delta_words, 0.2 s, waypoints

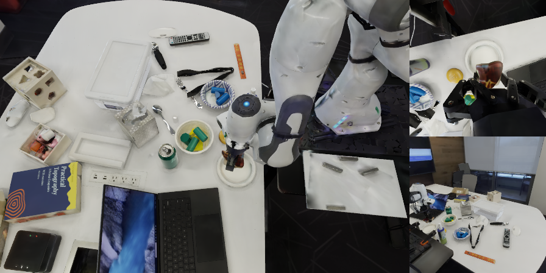R 99 895 364, 0 100 -1, -29 -1 -96, 68. Camera 994, 0 89 45, 100 0 0

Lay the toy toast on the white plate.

R right 13 down 22 near 3 tipaway 0 close 41
